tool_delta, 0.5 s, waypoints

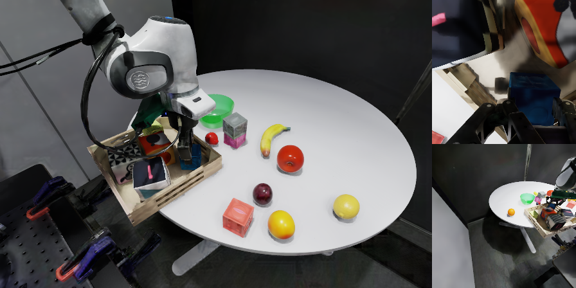R -87 426 442, 0 100 -1, -1 1 100, 46. Camera 477, -1 66 75, 100 2 0

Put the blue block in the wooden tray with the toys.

R497504512499501499524
